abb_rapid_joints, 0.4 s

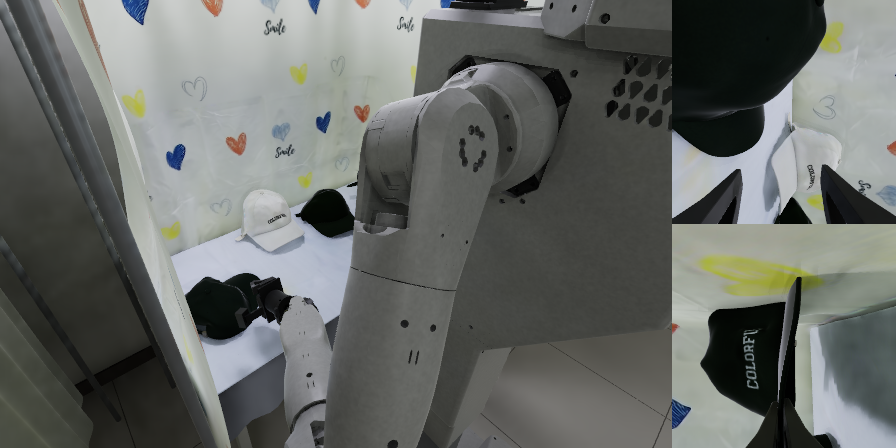R joints 4 -17 0 75 -114 20 15, 613 -459 108, 90 -43 -8, -8 2 -100, 4. L joints -22 31 -21 -105 119 -30 2, 467 254 117, 95 9 -30, 30 1 95, 48. Torso joints -186. Base. Camera -225 520 826, 65 -51 -56, -62 -79 0
T_ROB_R: MoveAbsJ [3.7,-17.2,0.5,74.7,-114.4,20.0,14.9], vmax, fine, tool0;
T_ROB_R: g_MoveTo 4.0;
T_ROB_L: MoveAbsJ [-21.8,31.1,-20.7,-104.9,118.7,-30.0,2.2], vmax, fine, tool0;
T_ROB_L: g_MoveTo 47.8;
Set_torso [-185.8];
Set_base [0.0,0.0,0.0];

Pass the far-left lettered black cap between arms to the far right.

T_ROB_R: MoveAbsJ [3.9,-16.8,0.4,76.1,-114.1,22.7,13.0], vmax, fine, tool0;
T_ROB_R: g_MoveTo 0.0;
T_ROB_L: MoveAbsJ [-21.9,31.0,-20.7,-105.0,118.9,-29.9,2.2], vmax, fine, tool0;
T_ROB_L: g_MoveTo 49.3;
Set_base [-0.3,-0.2,0.0];
